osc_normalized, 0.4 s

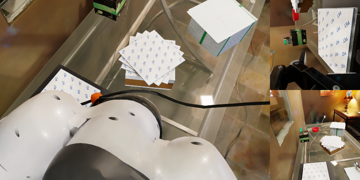R 399 438 88, 81 -48 -32, -27 17 -95, 89. Camera 151 201 801, 45 -6 -89, -3 -100 6

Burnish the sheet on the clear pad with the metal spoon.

[-0.088, -0.363, -0.044, 0.358, -0.023, -0.338, 0.10]
